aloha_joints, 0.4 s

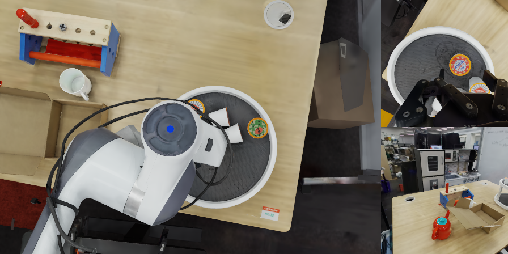R joints -16 -3 -3 -120 0 118 36, 510 -169 260, 0 0 -100, 83 56 0, 74. Camera 485 -200 1039, 7 1 -100, 11 -99 -1
[-0.272, -0.044, -0.049, -2.096, -0.001, 2.064, 0.633, 0.83]

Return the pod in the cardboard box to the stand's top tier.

[-0.272, -0.094, -0.048, -2.045, -0.009, 1.970, 0.637, 0.84]
